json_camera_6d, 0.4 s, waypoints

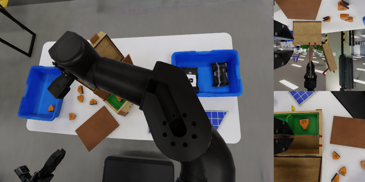R -137 -35 652, 16 25 95, -74 -61 28, 5. L -355 287 734, 57 -82 10, -16 -24 -96, 24. Camera 855, -17 -24 -96
{"right": {"position": [-0.137, -0.035, 0.652], "rotation": [-0.654, 0.750, -0.093, -0.740, -0.610, 0.284], "gripper": 0.005}, "left": {"position": [-0.355, 0.287, 0.734], "rotation": [-0.806, -0.528, 0.269, -0.164, -0.237, -0.957], "gripper": 0.024}}

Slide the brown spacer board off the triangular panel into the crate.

{"right": {"position": [-0.132, -0.020, 0.699], "rotation": [-0.650, 0.757, -0.069, -0.740, -0.608, 0.288], "gripper": 0.000}, "left": {"position": [-0.355, 0.287, 0.734], "rotation": [-0.806, -0.528, 0.268, -0.164, -0.236, -0.958], "gripper": 0.024}}
